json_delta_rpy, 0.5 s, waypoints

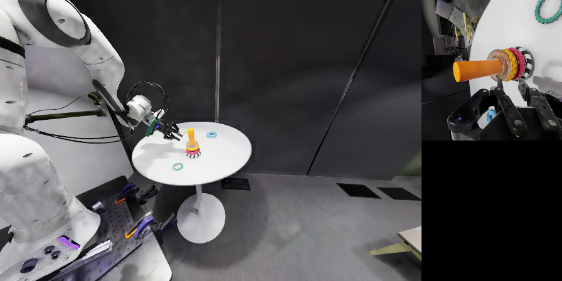R 538 168 125, 51 -63 -59, -38 45 -81, 30. Camera 192 -485 498, 61 63 -49, 72 -70 -1

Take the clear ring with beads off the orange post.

{"arm": {"position": {"x": 20.8, "y": -40.5, "z": -32.3}, "rotation": {"roll": 1.2, "pitch": 0.0, "yaw": 0.3}, "grip": 0.35}}
